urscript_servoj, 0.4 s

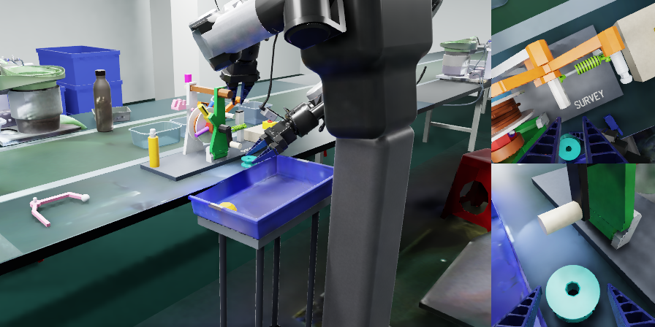R joints -40 -51 81 -104 27 14 -14, 330 6 24, 44 75 -50, 86 -51 0, 67. L joints -75 21 -50 -86 51 94 41, 437 -44 177, 32 -13 -94, -37 -93 0, 24. Camera -569 1004 473, 64 -69 -33, -73 -68 1
servoj([-0.7013, -0.8894, 1.4135, -1.8234, 0.4775, 0.2507, -0.2506]) # right
rq_move(89) # right
servoj([-1.3152, 0.3746, -0.8670, -1.5086, 0.8845, 1.6389, 0.7203]) # left
rq_move(195) # left

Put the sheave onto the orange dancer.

servoj([-0.7047, -0.8779, 1.4153, -1.8121, 0.4767, 0.2522, -0.2515]) # right
rq_move(223) # right
rq_move(194) # left
